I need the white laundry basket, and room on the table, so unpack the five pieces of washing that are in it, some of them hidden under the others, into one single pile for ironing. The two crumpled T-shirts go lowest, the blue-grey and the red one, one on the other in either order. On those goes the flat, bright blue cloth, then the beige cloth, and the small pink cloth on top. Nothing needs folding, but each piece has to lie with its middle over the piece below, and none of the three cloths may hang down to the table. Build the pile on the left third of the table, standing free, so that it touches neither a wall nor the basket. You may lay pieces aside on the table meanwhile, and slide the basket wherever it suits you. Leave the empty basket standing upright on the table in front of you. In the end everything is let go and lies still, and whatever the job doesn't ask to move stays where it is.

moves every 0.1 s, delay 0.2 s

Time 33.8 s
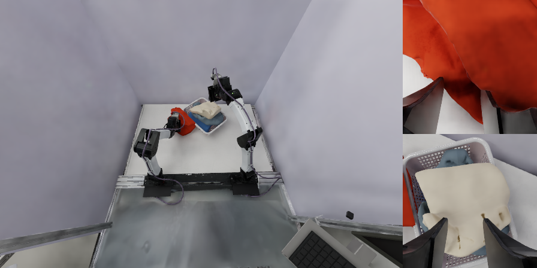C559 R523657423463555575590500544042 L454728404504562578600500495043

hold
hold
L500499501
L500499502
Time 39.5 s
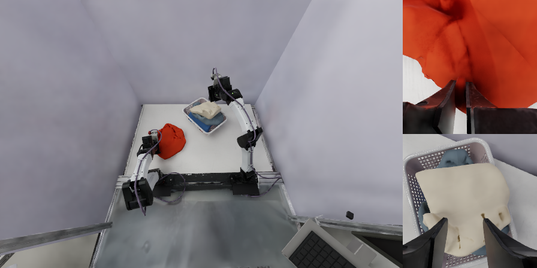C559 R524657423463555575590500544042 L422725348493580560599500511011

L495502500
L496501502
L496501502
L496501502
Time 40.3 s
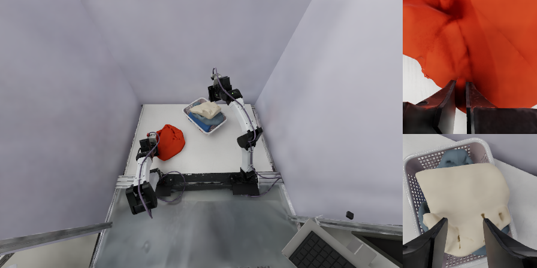C559 R524657423463555575590500544042 L421726346494578562600500510011

L498499503
L498499503
L498499502
L498499502
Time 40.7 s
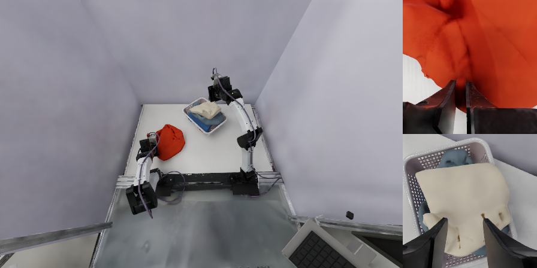C559 R524657423463555575590500544042 L421727346494577563600500510011

L498499502
L499499502
L499499501
L499498501
L499499501
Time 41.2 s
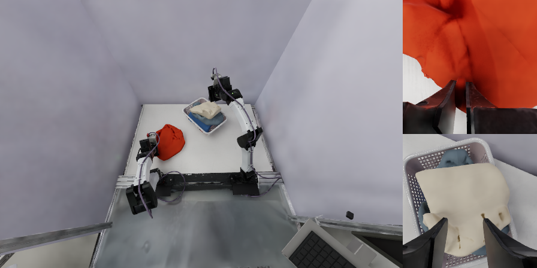C559 R524657423463555575590500544042 L421727346494577563599500510011

L499498501
L499498501
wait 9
R500509501494503501500 L500499501500500500514
R501518501488505503500 L500498501
R501534503481509506500 L500497501501500500513
R502558505473513509500 L503493505503501498500
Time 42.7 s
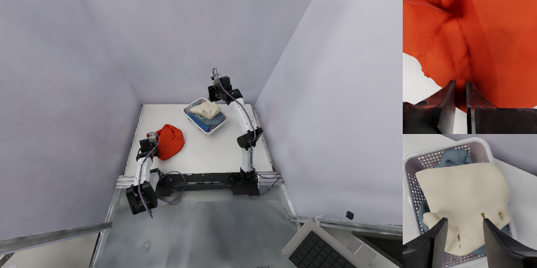C559 R524657423463555575590500544042 L420727346493577563599500511011

R504577503467514509500 L504483507506500497500
R504579500467513509500 L504474508508499496500
R502566496473510506500 L503462509510497495500
R499553494479507503500 L501453512512496494500
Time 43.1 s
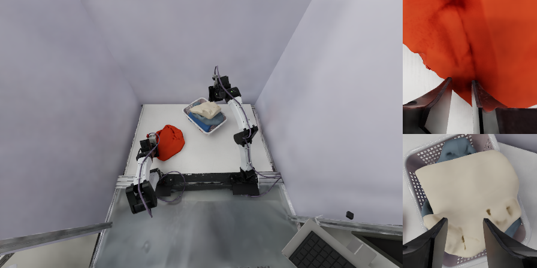C559 R524662425465562570593511536042 L419728344490580559599502514023

R498544494485504501500 L499440511513494492500
R498544495487503499500 L500433509514492490500
R499544495489502499500 L498421507516491488505
R499531497495502501500 L498413505518490486505
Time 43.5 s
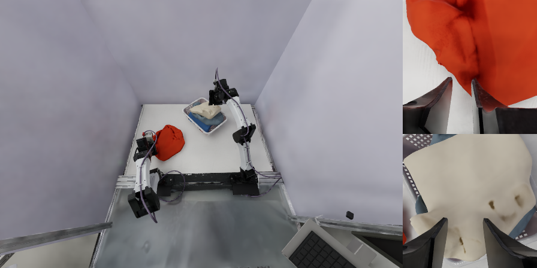C559 R525675424467573560594520527042 L418719344487577563598500520023

R498520499499502502500 L494410501518489485516
R498510498501502503500 L494410498518490485514
R498505498501502503500 L494412497518492485523
R499507499500502502500 L494413497518493484514
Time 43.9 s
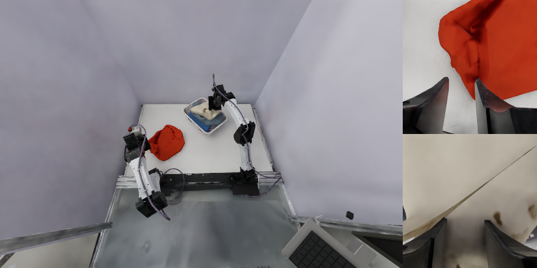C559 R526689422470579553595520524042 L411691345480566572592488537036

R499506498499502502500 L494414498518494484523
R499506498498502502500 L495413499519494485514
R500505496497502501500 L498416500519496486521
R500505495496502501500 L500419500519497487512
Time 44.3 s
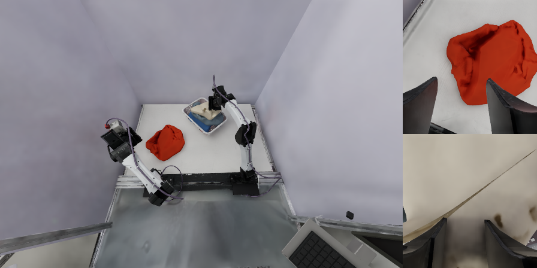C559 R525689423469577555595520525042 L403665342472558577582472551062

R500505495496502501500 L503431501517498489515
R501505495496502501500 L506442502515500490507
R501505495497502500500 L510458503512502492507
R501505495497501500500 L511467503511503494500
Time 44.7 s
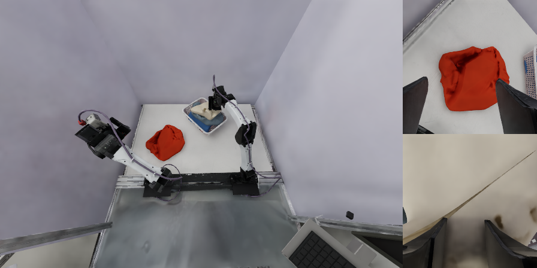C559 R525689423469577556595521524042 L397643340467550580571458556082

R501505495 L512476504509505497500
R502504497 L512482505508506499500
R501504497 L511484506507506501500
R501504497 L509484505507506502500
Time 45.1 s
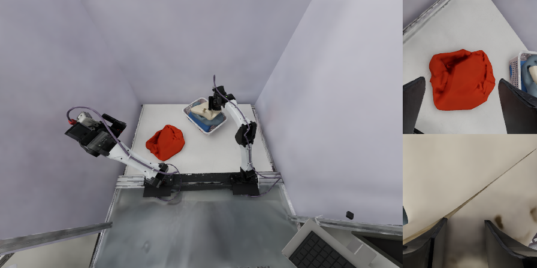C559 R525690423469577555595522522042 L397638339468549581566451556087

R501504497 L509484505507506502500
R501503497 L509484505507506503500
R501503497 L508486505506505503500
R501503497 L506489504504504502500
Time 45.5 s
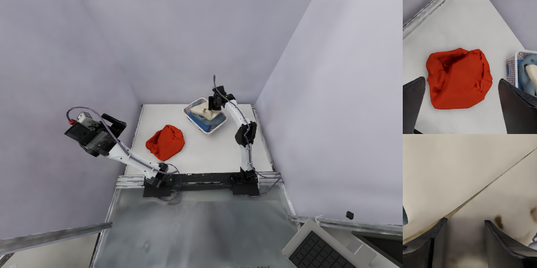C559 R525690423469577555595522522042 L398637340469548582566449555087

R501503498 L503492503503503502500
R500503498 L501493502502502503500
R500502498 L499498502
R500502499 L498500501
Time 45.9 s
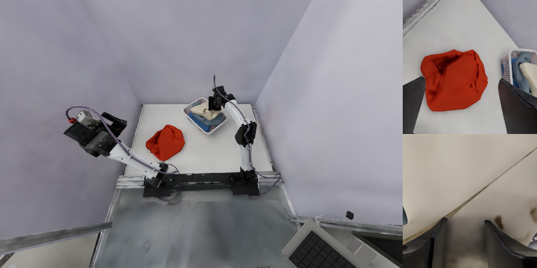C559 R525690422469578555595522522042 L400634340472545585569448550087

R500502499 L498500500
hold
L499502500
hold
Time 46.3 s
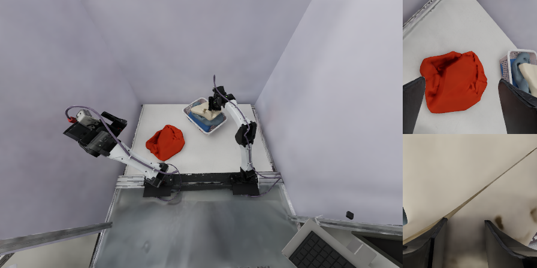C559 R525690422469578555595522522042 L399633341472543586570448549087

hold
L499502499
L499502499
L499502499
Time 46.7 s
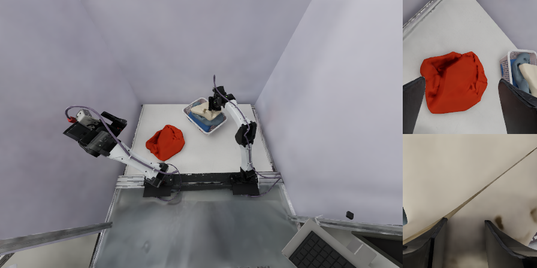C559 R525690422469578554595522522042 L399633341472543586570448549087

R501505499 L500502500
R502509497 L500502500
R503512497 L499502499
R502513497 L499502499
R501513498499500499493 L499502500
R500513499498500499493
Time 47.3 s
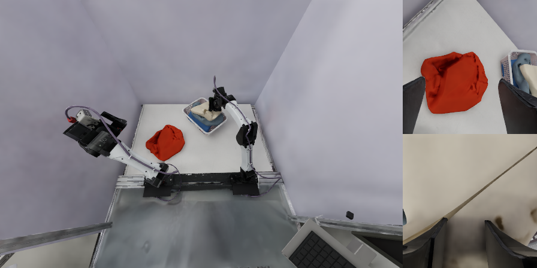C559 R526691421469577555595522522042 L399633341471543585570448550087

R500513499498499499477
R500512499498499499482
R499511499498499499470
R497510499499499499480
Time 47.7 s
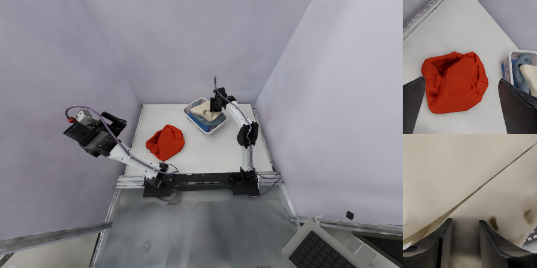C559 R527691421469577556595522522031 L399633341471544585570449550087

R497509500499499499490
R496508500499499499492
R496507500499499499492
R497507500499499499492
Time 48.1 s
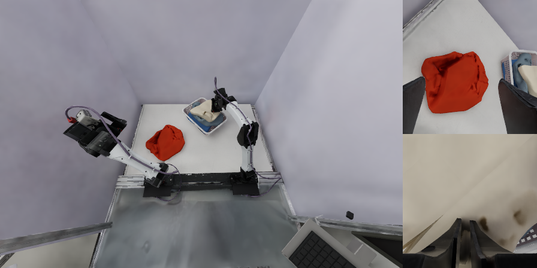C559 R528692421470578555595522521010 L399634341471544585569448550087

R497507500
R497507500
R497507500
R497506500
R497506500
R497506500
R498505500
R498504501
R499503500
R499503500
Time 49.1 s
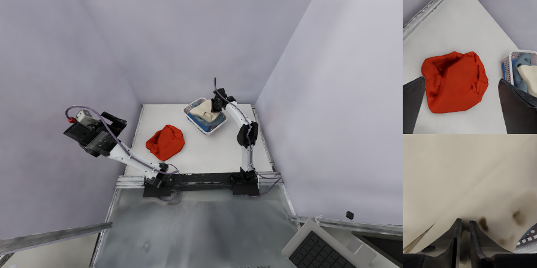C559 R527693421470578555595522521010 L399634341471544585569448550087

R499502500
R499502500
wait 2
R500493500501500500492
R500485500
R500475499502500499492
R501466498503500499492
R503451495506500498492
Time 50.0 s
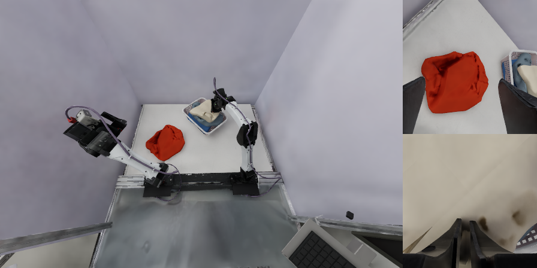C559 R527693421470579554595521521010 L399634341471544585569448550087

R506437492508501499492
R513425489511502498492
R519417486514503499493
R529419479515504498493
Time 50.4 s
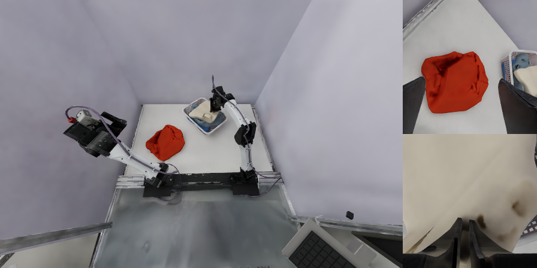C559 R525688418472581551595519523009 L399634341471544585569448550087

R535417474516504498493
R538410473520505500493
R539404473523505501493
R534413480523505502493
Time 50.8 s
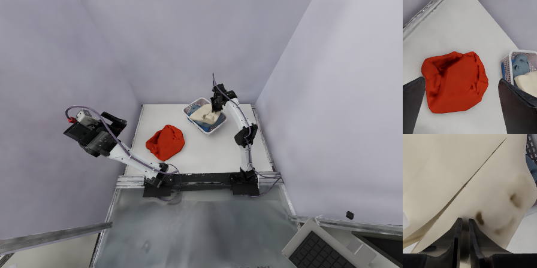C559 R528681410476584548596514524008 L399634341471544585569448550087

R529425489522505503493
R522442499519505503493
R518453505517505503493
R516454508517505503493
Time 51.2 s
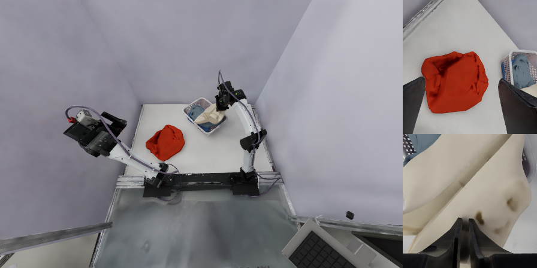C559 R534668402476581553596512525008 L399634341471544585569448550087

R516452509518505504493
R515452510518505504493
R515451510518505504493
R512452509518504504493
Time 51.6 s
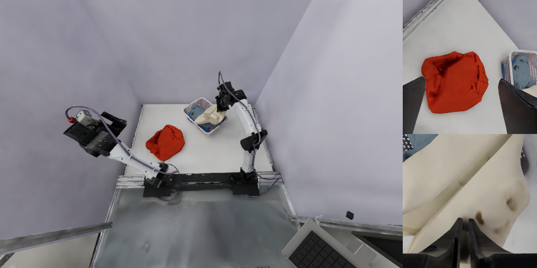C559 R535669401477582552596511525008 L399634341471544585569448550087

R511454508517504505493
R507460507514503505493
R503473506510502504493
R498488506505500502493
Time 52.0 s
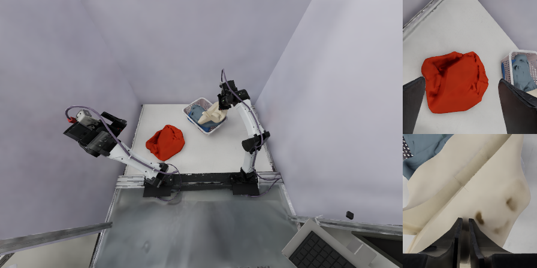C559 R538662402478577560597510523008 L399634341471544585569448550087

R496503505
R496509503
R496509502
R496509502
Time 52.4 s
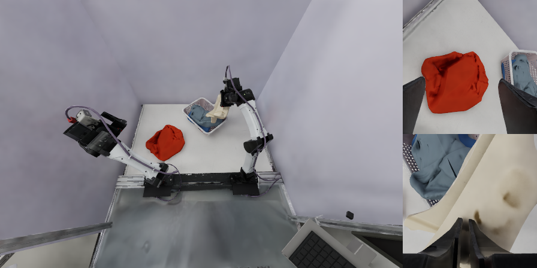C559 R539654403476571567597511523008 L399634341471544585569448550087

R496509502
R497508502
R497508502
R498505501
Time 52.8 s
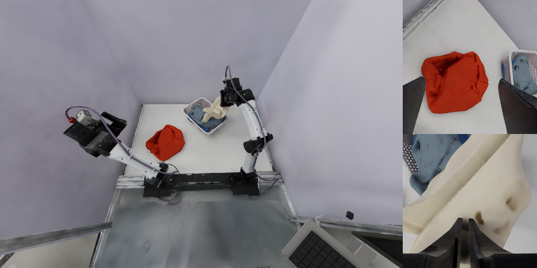C559 R539655403477571567597511523008 L399634341471544585569448550087

R499502499
R499499498
R500498498
R500498498
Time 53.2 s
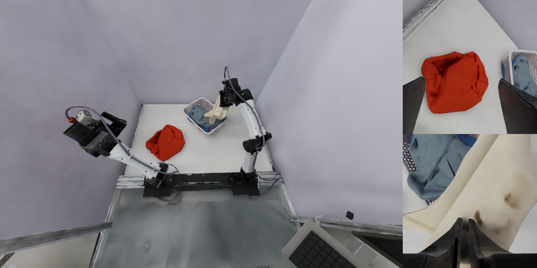C559 R538657404477572565597510523008 L399634341471544585569448550087

R500498498
R500498498
R500498498
R501499499
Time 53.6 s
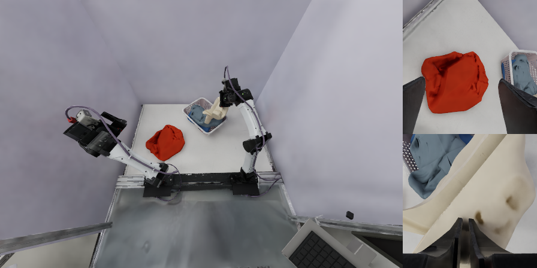C559 R538657404476572565597511523008 L399634341471544585569448550087

R501498498
R501499499
R501499498
R501499499
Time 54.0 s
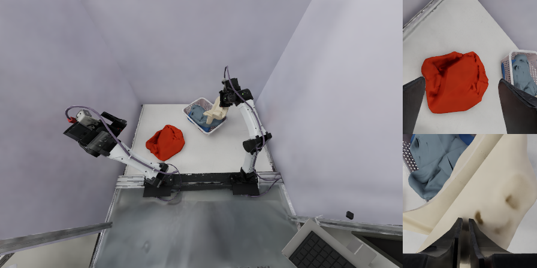C559 R538657404476572565597511523008 L399634341471544585569448550087

R501499499
R501499499
R500499498
R500499498
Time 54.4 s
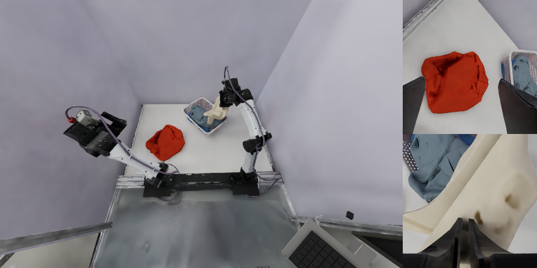C559 R538657404476572565597511523008 L399634341471544585569448550087

hold
R501499499
hold
hold
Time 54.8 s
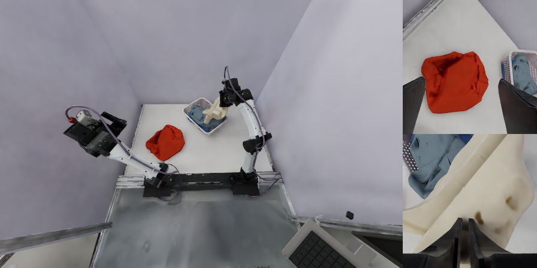C559 R538657404476572565597511523008 L399634341471544585569448550087

hold
hold
hold
hold
